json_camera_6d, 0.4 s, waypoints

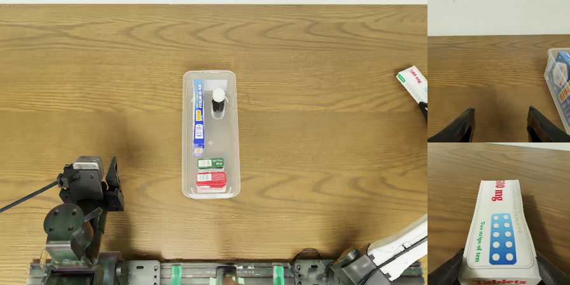R 573 -105 940, -42 -66 62, 90 -38 21, 49. L -219 40 704, -1 -79 61, 100 0 1, 40. Camera 893, 1 -32 -95
{"right": {"position": [0.573, -0.105, 0.940], "rotation": [-0.099, -0.650, -0.753, 0.901, -0.380, 0.209], "gripper": 0.049}, "left": {"position": [-0.219, 0.040, 0.704], "rotation": [0.008, -0.610, -0.792, 1.000, 0.001, 0.009], "gripper": 0.040}}

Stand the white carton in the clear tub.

{"right": {"position": [0.580, -0.141, 0.849], "rotation": [-0.156, -0.606, -0.780, 0.904, -0.406, 0.135], "gripper": 0.047}, "left": {"position": [-0.219, 0.040, 0.704], "rotation": [0.008, -0.610, -0.793, 1.000, 0.001, 0.009], "gripper": 0.040}}
